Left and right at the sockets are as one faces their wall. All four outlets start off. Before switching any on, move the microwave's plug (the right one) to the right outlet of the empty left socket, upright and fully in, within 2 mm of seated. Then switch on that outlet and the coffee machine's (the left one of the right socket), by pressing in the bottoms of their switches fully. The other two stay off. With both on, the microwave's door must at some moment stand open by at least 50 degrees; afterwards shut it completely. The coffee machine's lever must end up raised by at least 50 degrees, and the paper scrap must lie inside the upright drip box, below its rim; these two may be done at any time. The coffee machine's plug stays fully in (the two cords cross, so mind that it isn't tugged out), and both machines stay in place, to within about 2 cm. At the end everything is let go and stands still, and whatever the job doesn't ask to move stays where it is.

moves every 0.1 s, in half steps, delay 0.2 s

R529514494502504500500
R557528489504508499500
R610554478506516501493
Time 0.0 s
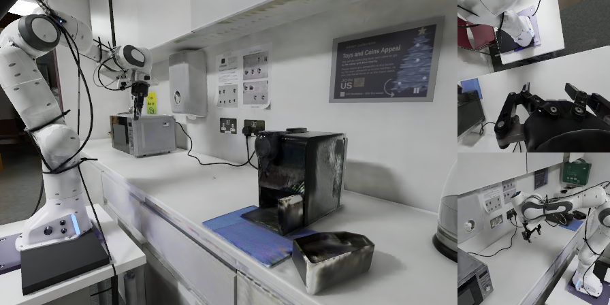C512 R393524546496595468455527585088e342453463

R653576467506522501493
R679592458508524500489
R688598452510524500495
R686600450512524498490
R682596449513524495494
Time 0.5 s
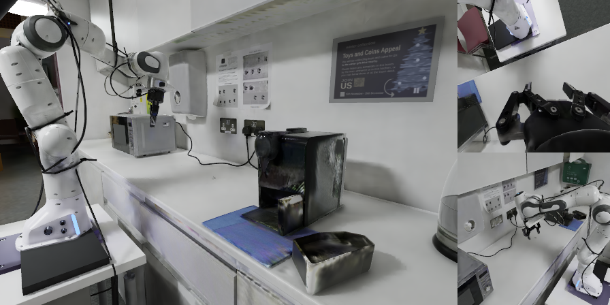C512 R415534542492596474467522592078e348453466

R677594446515524493489
R676594444516526491494
R676594442518526488489
R674594443518526486494
R659586448516526487492
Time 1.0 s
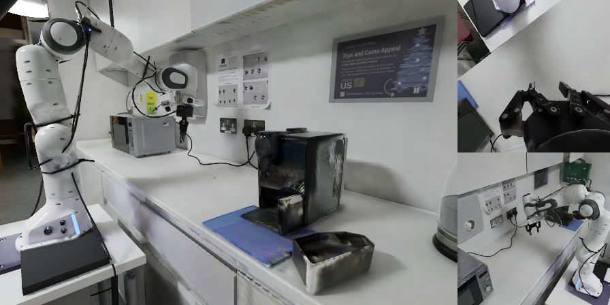C512 R450552532491599486485512598064e364453471

R642578457516524489500
R613560473515518491495
R589546484513514493500
R555526497509508496500
R530510506506504499500
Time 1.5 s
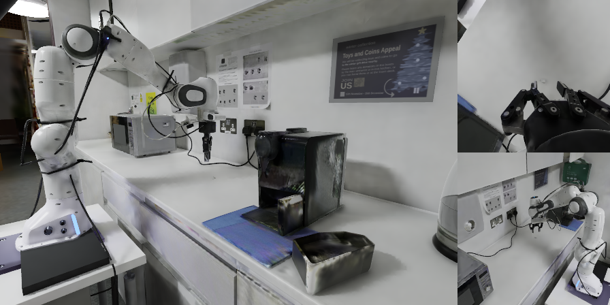C512 R478567521499600497503504600054e378457474

R512500510
R504496509
R502496508
R500498508
R499498506
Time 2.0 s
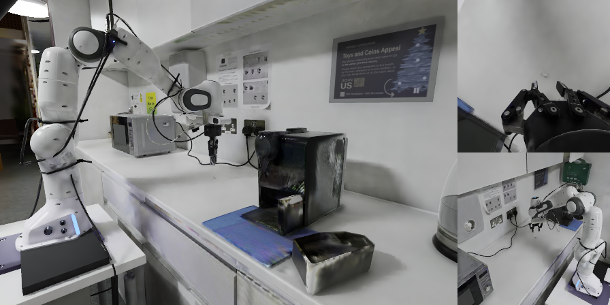C512 R483570520500600498505502600052e383458475

hold
hold
hold
hold
hold
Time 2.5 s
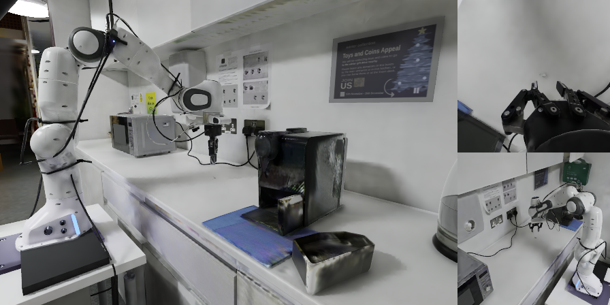C512 R483569521500600500506500600052e383458475

R496524499500512500500
R491548498500526500500
R489566496500534500500
R487576495500536500500
R489566494500528498500
R491554496500520498500
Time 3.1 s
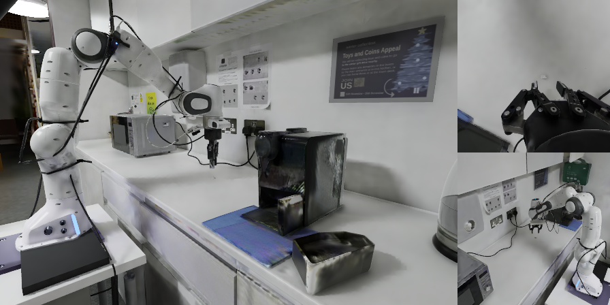C512 R483575521499600500515500599052e385459476

R493540497500514498500
R493532497500510498500
R493530497499506496500
R493530497499506496500
R493522497
